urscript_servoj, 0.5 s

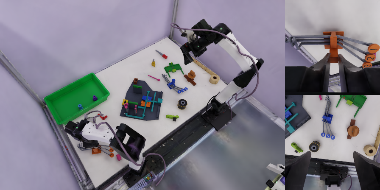R joints 9 80 102 -81 1 2, 275 -265 305, 50 7 -86, 11 -99 -1, 87. L joints 30 90 63 -55 12 57, 246 441 84, 20 -11 -97, -46 -89 0, 18. Camera -167 411 1055, 45 -33 -83, -60 -80 0
servoj([0.1516, 1.3892, 1.7858, -1.4176, 0.0239, 0.0384]) # right
rq_move(0) # right
servoj([0.5187, 1.5705, 1.1040, -0.9649, 0.2011, 0.9903]) # left
rq_move(203) # left

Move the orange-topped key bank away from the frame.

servoj([0.5190, 1.5678, 1.1105, -0.9634, 0.2442, 1.0196]) # left
rq_move(255) # left
